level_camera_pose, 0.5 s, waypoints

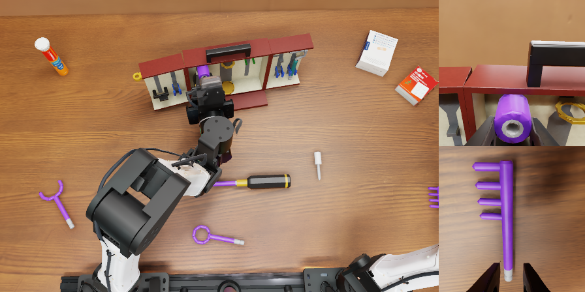R 544 856 134, 0 99 -13, 100 -1 -8, 20. L -35 754 416, -17 6 98, 99 -1 17, 26. Camera 919, 0 95 32, 100 0 0
R636714284500599487600499492020 L491689354483506598599499517026

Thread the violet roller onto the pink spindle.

R636714284500599486600499492020 L491689355482506598598498518000
